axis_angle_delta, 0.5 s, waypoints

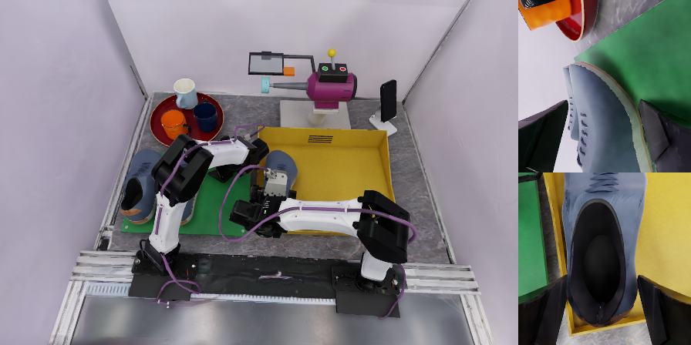R 199 -12 89, 80 -12 -58, -11 -99 6, 77. L 344 229 69, 46 70 -55, -39 -40 -83, 82. Camera -165 19 903, 50 2 -86, 7 -100 2

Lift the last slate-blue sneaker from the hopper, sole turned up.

right position: 0.0 0.0 0.0; gripper: 3.7
left position: 0.1 0.0 0.3; rotation: 0.49 -0.87 0.05 0.8; gripper: 8.3
